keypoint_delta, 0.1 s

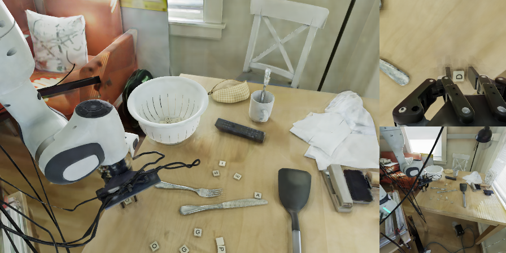R -195 662 393, 0 100 0, -85 0 -52, 34. Camera 680, -2 69 72, 100 3 0

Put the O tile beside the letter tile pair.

R503479491510500505491500493
